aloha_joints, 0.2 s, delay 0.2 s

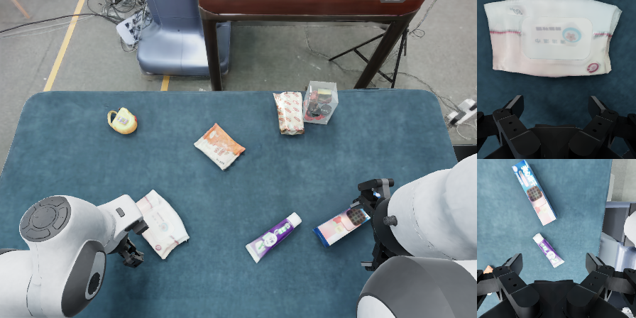R joints 0 -41 -1 -152 0 113 44, 338 -249 314, 3 2 -100, -100 0 -3, 85. L joints 7 1 -9 -162 1 162 4, 367 237 53, 0 0 -100, -78 -62 0, 85. Camera 288 -40 770, 39 -1 -92, -3 -100 0
[0.128, 0.011, -0.161, -2.825, 0.012, 2.835, 0.071, 1.00, 0.008, -0.717, -0.018, -2.659, 0.008, 1.973, 0.772, 1.00]

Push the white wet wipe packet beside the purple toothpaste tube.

[0.130, 0.024, -0.161, -2.824, 0.023, 2.847, 0.047, 1.00, 0.008, -0.717, -0.018, -2.659, 0.008, 1.973, 0.772, 1.00]
